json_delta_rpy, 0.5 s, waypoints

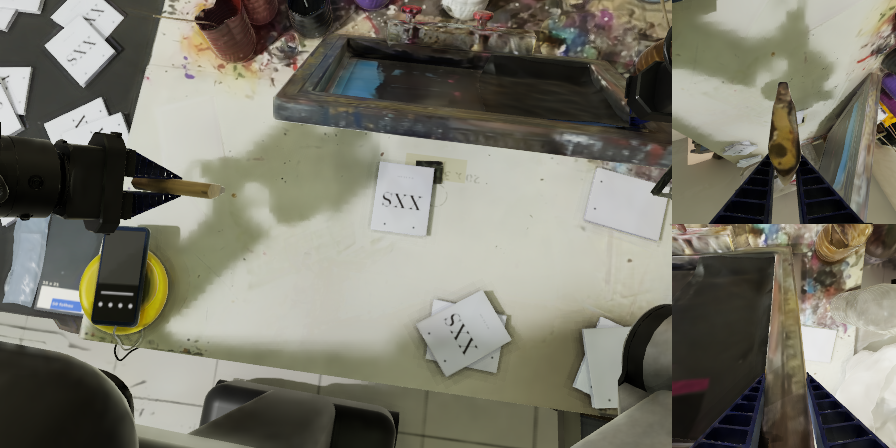R 472 -459 240, 19 0 -98, 2 -100 0, 39. L 325 120 185, 25 -56 -79, 95 1 30, 21. Camera 175 -177 875, 19 10 -98, 16 -98 -7

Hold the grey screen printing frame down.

{"right": {"position": {"x": 6.4, "y": 0.9, "z": 6.5}, "rotation": {"roll": 0.1, "pitch": -0.2, "yaw": 0.0}, "grip": 0.33}, "left": {"position": {"x": 0.0, "y": -0.2, "z": -0.2}, "rotation": {"roll": 0.0, "pitch": 0.1, "yaw": -0.1}, "grip": 0.00}}
